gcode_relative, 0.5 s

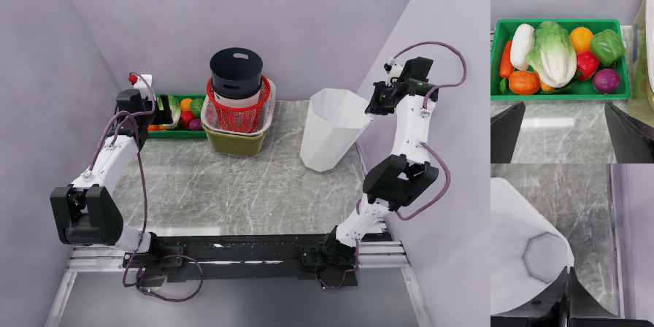R 450 -455 283, 70 -2 -71, -10 -99 -8, 2. L 464 309 255, 93 1 -37, 1 -100 0, 89. Camera -124 6 864, 51 -2 -86, -1 -100 2

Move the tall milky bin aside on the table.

T1 G91 G1 X7.4 Y-12.9 Z-17.2 A0.2 B0.0 C-1.3 S0.0
